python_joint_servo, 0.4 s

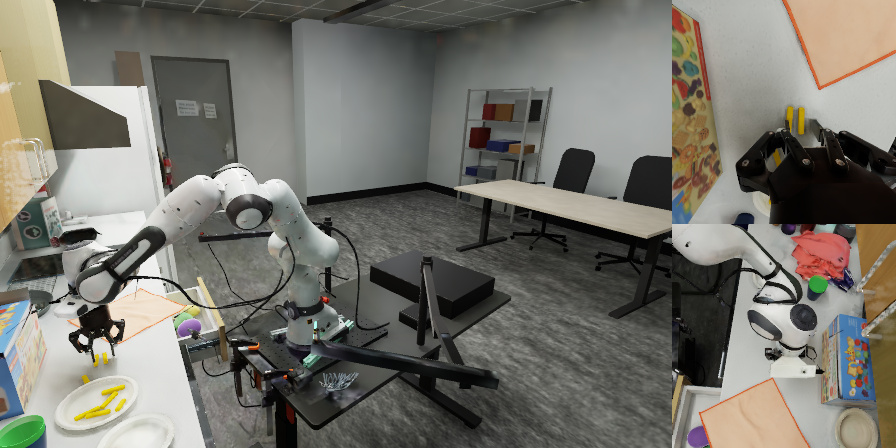R joints 24 35 -46 -108 33 129 -119, 596 -186 19, 0 0 -100, -99 15 0, 45. Camera 701 971 716, -63 -72 -30, -75 66 0
arm.servo_j([0.426, 0.616, -0.801, -1.893, 0.568, 2.260, -2.082])
arm.gripper.move(0.045)

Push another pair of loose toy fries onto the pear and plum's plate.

arm.servo_j([0.408, 0.650, -0.791, -1.865, 0.579, 2.256, -2.086])
arm.gripper.move(0.044)
